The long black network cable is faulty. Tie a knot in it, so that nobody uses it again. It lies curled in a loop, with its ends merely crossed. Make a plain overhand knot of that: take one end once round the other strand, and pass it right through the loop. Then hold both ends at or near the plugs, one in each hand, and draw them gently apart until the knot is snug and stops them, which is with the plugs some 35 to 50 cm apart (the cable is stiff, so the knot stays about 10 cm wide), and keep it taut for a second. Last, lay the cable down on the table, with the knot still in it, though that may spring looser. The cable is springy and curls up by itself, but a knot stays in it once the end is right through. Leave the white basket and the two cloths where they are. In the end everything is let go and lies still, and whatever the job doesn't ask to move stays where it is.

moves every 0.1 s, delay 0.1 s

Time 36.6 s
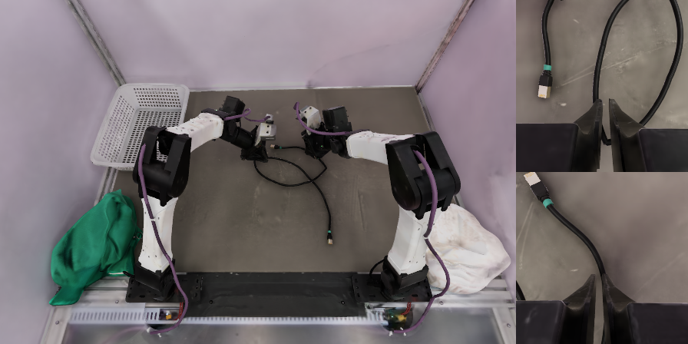C561 R535708382453572551573500568006 L502702371581558490490497401006

R496501463500480500495 L497497506
R496501462499480500495 L497497506501503500495
R496504462498480500495 L497500505
R495506467497480500495 L497503504
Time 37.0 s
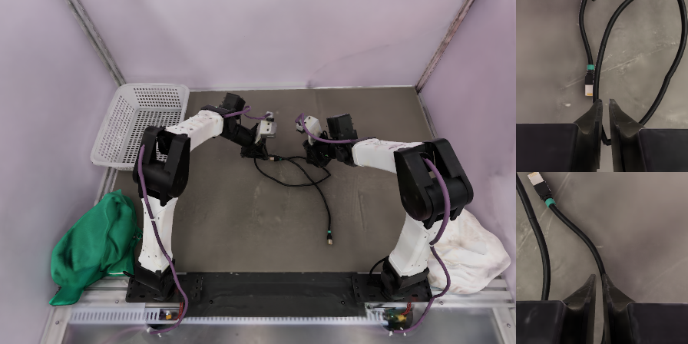C561 R534707373445571545562498579006 L502700372581558490489498401006

R496508470496480500495 L497505504
R496507476498484505495 L497504504504502496495
R497505480501488510495 L498503505508502491495
R497500484503493515495 L499502504512501487495
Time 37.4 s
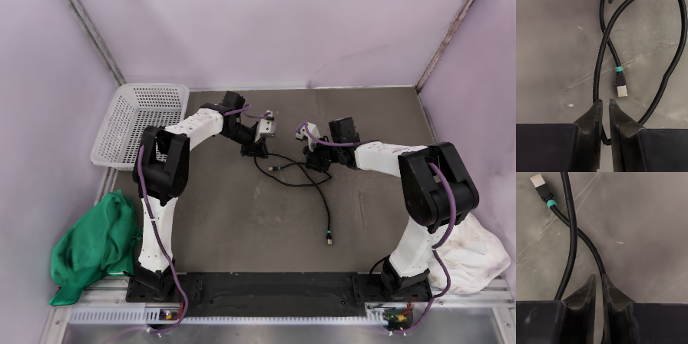C561 R533706368438569537550498587006 L502699372581558490487500401006

R496492492506495518495 L500497503515501485495
R493484498508496520495 L503483507519501483495
R492478500509497521495 L507470512523500481495
R491475501509497522495 L508466513524500479495
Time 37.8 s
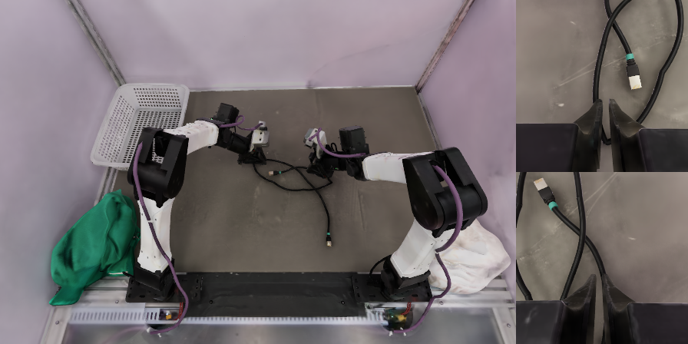C561 R534705364428558539547499588006 L501704370586550493487508401006

R490473500509497522495 L507468512523500480495
R491479500506496517495 L506474512517500484495
R492485499504496512495 L505478511512500489495
R492489499502496508495 L504481509509499493495
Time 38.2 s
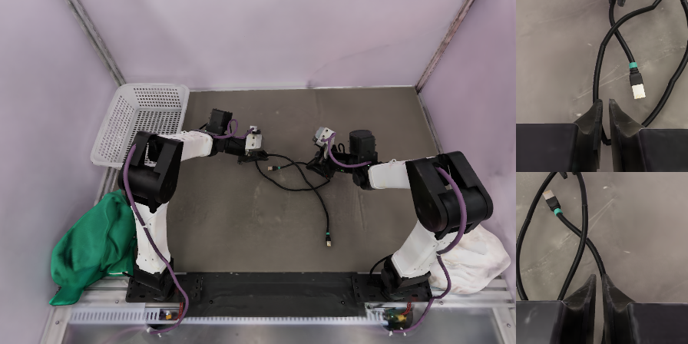C561 R533700365421542544548499587006 L503699371593537499489525404006

R493494496500496505495 L501486506506499495495
R494497494498496504495 L500489504504499497495
R495499493498495504495 L499491502503499498495
R495500494498496503495 L499492502503499498495
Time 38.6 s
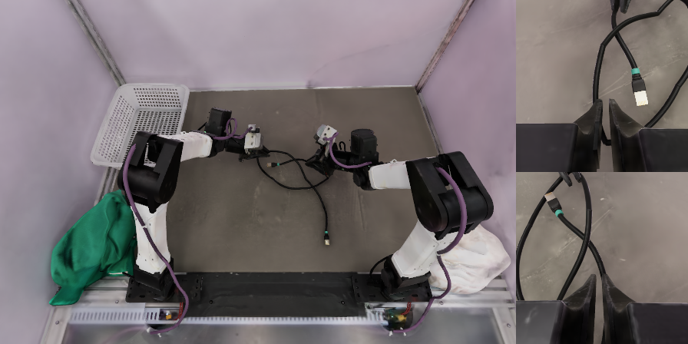C561 R532698366420538545548498588006 L503697373594534501490530405006

R496501495498497503495 L499494502
R498503496497498501495 L499497503
R499504497 L499499503
R500505498 L499501502
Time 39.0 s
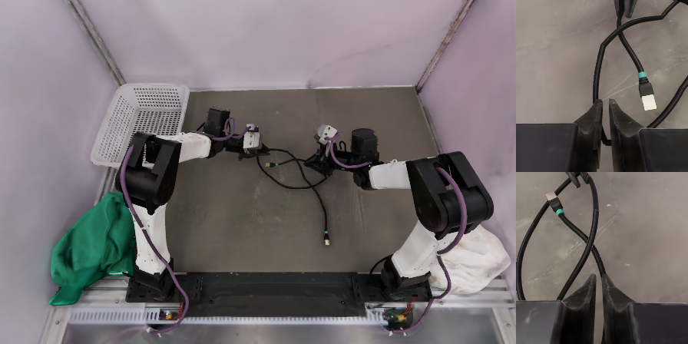C561 R531697365417536543546499589006 L504694373595532501491532406006

R501505498 L499502501
R501505498 L499502501
R501505499 L499502501
R501504499 L499502501
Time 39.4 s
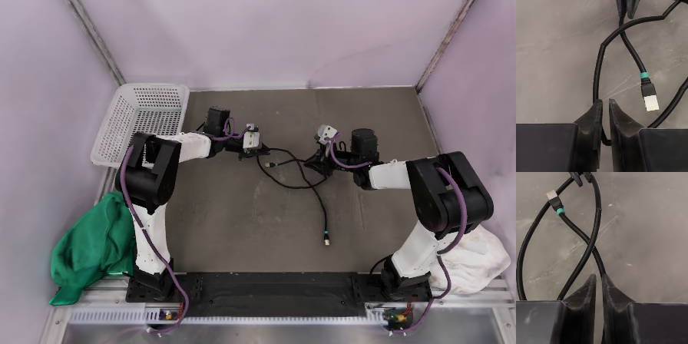C561 R531697365417536542545500589006 L504694373595531502491532406006

R501503500 L499502501
R501502501 L499502501
R501501502
R501501503
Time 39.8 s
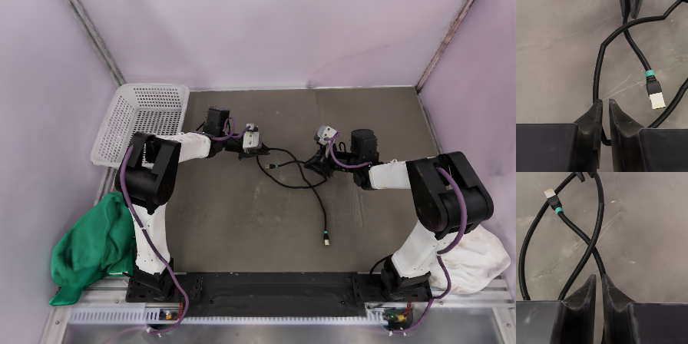C561 R531698364417537541545502589006 L503694373595531502491532406006

R501500503
R501500503
R500500503
R500500503
R500500503
R500499503
R500498503
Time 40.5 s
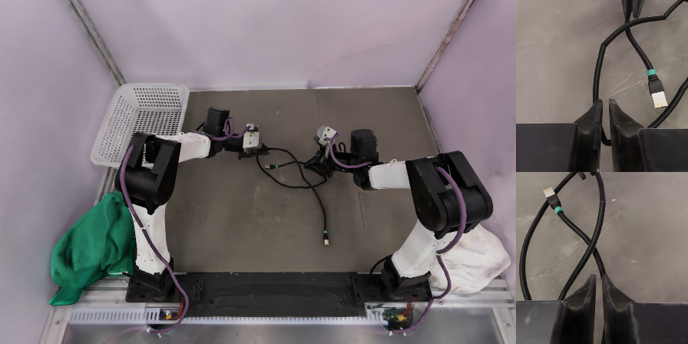C561 R531698364417538541545502589006 L503694373595532502491532406006

R500498503
R500498503
R492498500502499501495 L502501500
R484498497502498501495 L504501501
R479497496502497502495 L505501501
R475496494503496502495 L506500502
R477495495502495503495 L506500501
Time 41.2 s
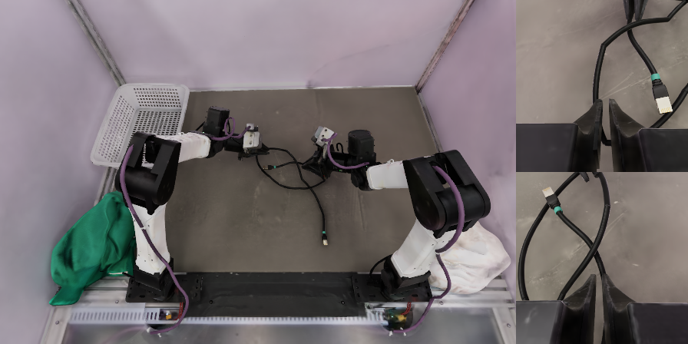C561 R529699364416538540544502590006 L503695374595532503492532406006

R480493496503495504495 L507500501
R485491498500497508495 L507500501494497498495
R487489499497498512495 L507499499490493495495
R488486499495498515495 L507499497486490493495
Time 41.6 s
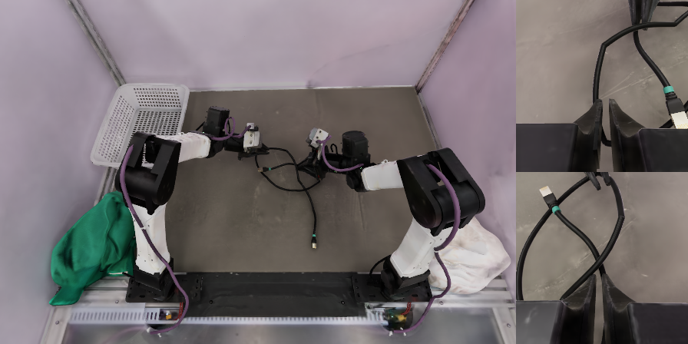C561 R525699363415536539542503591006 L503695374595532504494531405006

R489484498493498517495 L506500493483488492495
R491480500494498518495 L506496492483488491495
R492477501495498518495 L506491493485488491495
R493477502498498516495 L506489493489490493495
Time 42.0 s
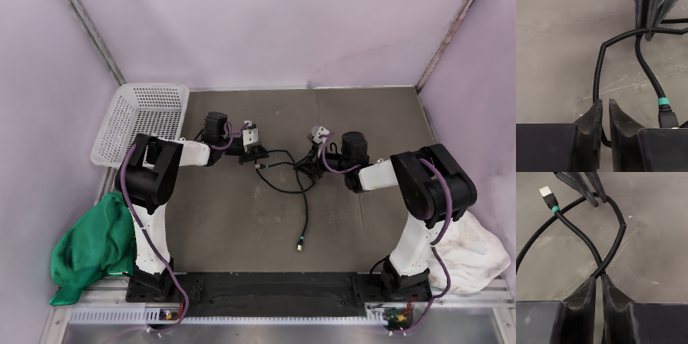C561 R522699363412529537543516589006 L503697373595528511506515401006

R494476502499498514495 L506488493490491493495
R495475503500498513495 L506488492491492494495
R496475504500498513495 L505491491490492494495
R497478504500498512495 L505493491492494495495
